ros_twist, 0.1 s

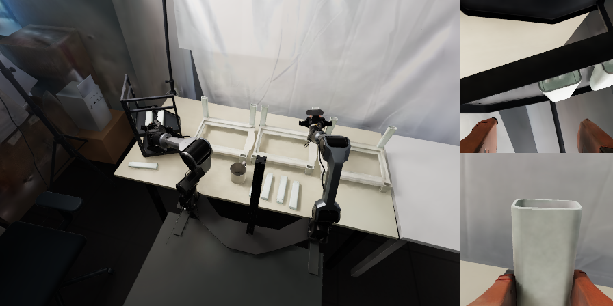R 574 -232 170, 97 -3 -25, 2 -98 18, 34. L 225 507 226, 77 34 -54, -21 93 28, 52. Camera -542 -38 1048, 64 17 -75, 25 -97 0

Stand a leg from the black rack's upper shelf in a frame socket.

right_twist: {linear: {x: -0.005, y: 0.001, z: -0.002}, angular: {x: 0.00, y: 0.00, z: 0.00}}
right_gripper: {position: 0.000}
left_twist: {linear: {x: 0.000, y: 0.059, z: -0.015}, angular: {x: -0.50, y: -0.22, z: 0.29}}
left_gripper: {position: 0.051}
